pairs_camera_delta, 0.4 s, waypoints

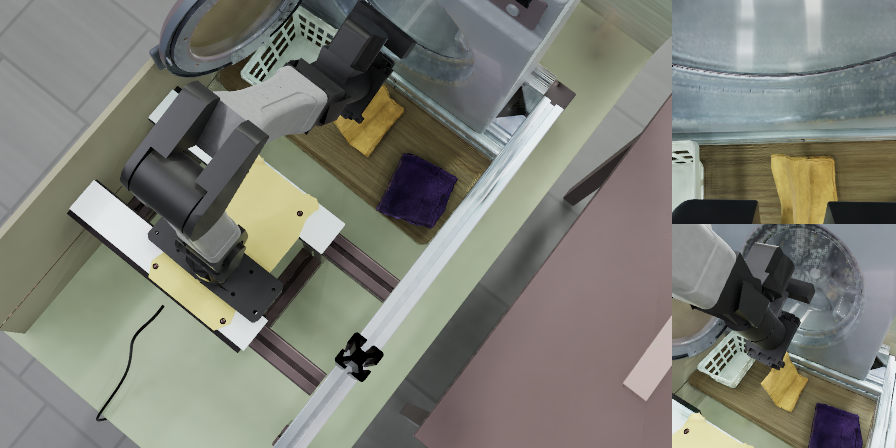R 29 -186 1227, 36 -25 90, 76 64 -12, 8. Camera 1259, 0 -18 -98

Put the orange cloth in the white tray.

position x=-4 y=-5 z=-33 rotation rx=+0.1 ry=+0.1 rz=+0.2 grip=-8
